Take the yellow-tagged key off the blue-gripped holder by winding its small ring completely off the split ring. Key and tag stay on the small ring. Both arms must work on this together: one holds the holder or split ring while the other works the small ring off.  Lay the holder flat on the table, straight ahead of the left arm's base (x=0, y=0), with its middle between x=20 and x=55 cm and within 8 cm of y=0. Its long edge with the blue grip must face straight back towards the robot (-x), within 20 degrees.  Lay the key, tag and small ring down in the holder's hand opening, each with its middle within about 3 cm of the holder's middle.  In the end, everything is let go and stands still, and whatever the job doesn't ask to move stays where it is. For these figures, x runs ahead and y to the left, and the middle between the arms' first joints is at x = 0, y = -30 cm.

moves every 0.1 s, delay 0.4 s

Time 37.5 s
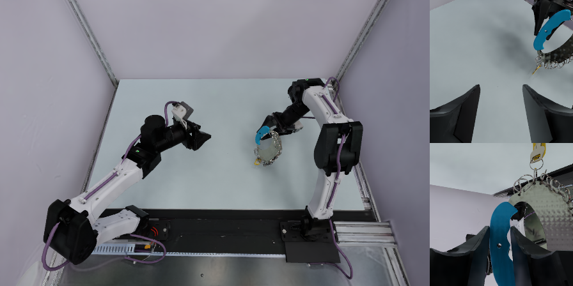C559 R537693370440577480542509410027 L486675367579520558562482423053

R497486489516483498490 L519514502511520500492
R496485488516481499490 L521519501510522500492
R497485487517479500490 L524516499512525498493
R497484486518475501490 L528517498512528495491
R497485485518472502490 L530520498510530494495
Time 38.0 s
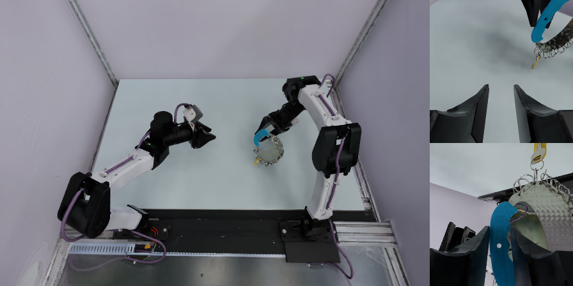C559 R535691367445581480558519421027 L493686370589520540543489410031

R498487487514477501490 L530515495509531492494
R500491490511484500490 L531509494509532491500
R502495493507490499490 L532506492508532490495
R502498495505494499490 L531508489506532490500
R501497496505495498490 L533508484505532490500
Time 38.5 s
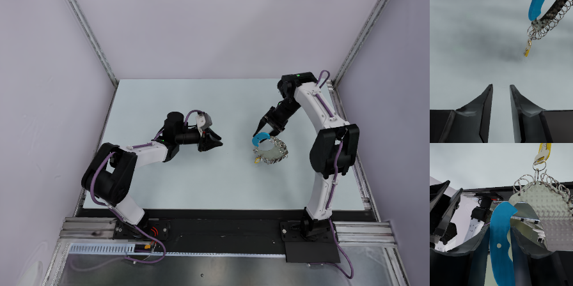C559 R533688365448583479573531440027 L501700371597519516518491402020

R500498497504496498490 L532507480503531491500
R500497497504497498490 L526503481503526492500
R500496498503498499490 L520500481502521493500
R500496499 L515498482501517495500
R501495500 L513498484500515496500
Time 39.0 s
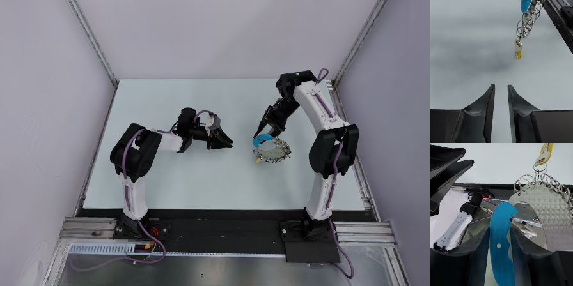C559 R533687363449583478578535448027 L513708371598509485485494401015

R500495500 L512499486499513498500
R500496500 L511499488498511498500
R500498500 L509501488498510499500
L509502489498509499500
L509502489498508500500
